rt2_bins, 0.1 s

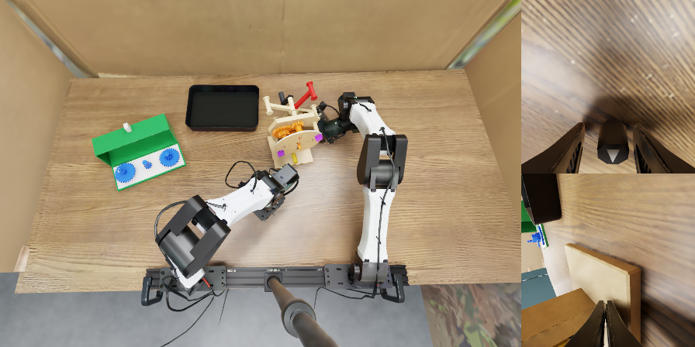R 466 -117 24, -6 83 -55, 3 -55 -83, 0. L 215 21 15, -1 0 -100, 69 -73 -1, 39. Camera 33 34 893, 33 1 -94, -1 -100 -1

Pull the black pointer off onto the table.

0 125 125 132 128 129 128 255 128 128 135 128 124 123 144
